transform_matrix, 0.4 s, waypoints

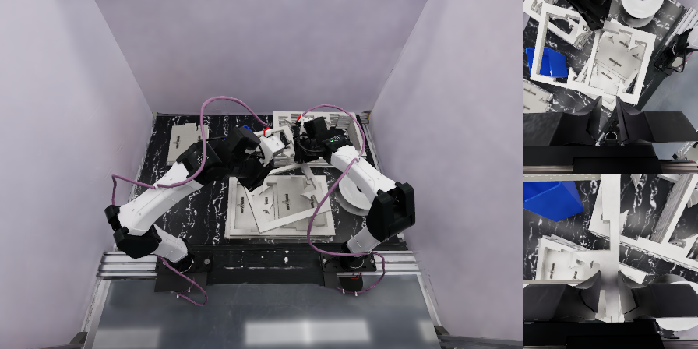R 366 -132 177, 57 26 -78, 34 -94 -7, 34. L 184 33 322, 38 -57 -73, -83 -56 0, 30. Camera -191 35 956, 52 -2 -85, 0 -100 2
right matrix: 0.747 0.338 0.573 0.366 0.224 -0.939 0.262 -0.132 0.626 -0.067 -0.777 0.177; gripper: 0.034
left matrix: 0.405 -0.831 0.381 0.184 -0.606 -0.556 -0.569 0.033 0.685 0.000 -0.729 0.322; gripper: 0.030

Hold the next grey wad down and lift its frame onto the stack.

right matrix: 0.690 -0.211 0.692 0.406 -0.245 -0.968 -0.052 -0.174 0.681 -0.134 -0.720 0.190; gripper: 0.000
left matrix: 0.377 -0.826 0.420 0.190 -0.554 -0.564 -0.612 0.026 0.742 -0.002 -0.670 0.338
